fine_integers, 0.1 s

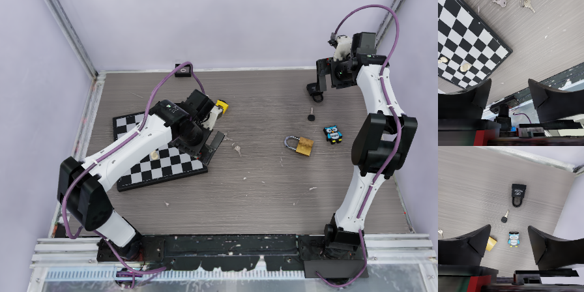R 509 -350 171, 62 15 -77, 22 -97 -1, 86. L 248 101 171, 27 -18 -95, -53 -85 0, 83. Camera -172 12 953, 49 2 -87, 0 -100 -3
50865,-34978,17108,-28614,-3176,-10274,8620,24768,10121,17081,28905,-8336,4814,8253

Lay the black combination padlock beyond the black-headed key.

done
